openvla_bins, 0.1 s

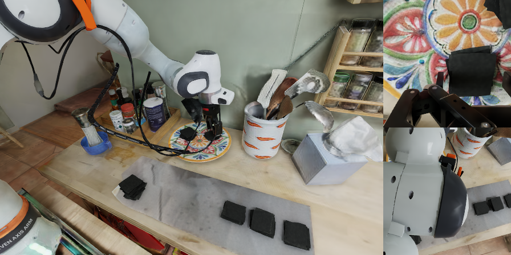R 93 25 814, 13 79 60, -32 -54 78, 76. Camera 524, -7 -81 -58

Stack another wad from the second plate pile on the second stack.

127 128 127 129 132 131 220
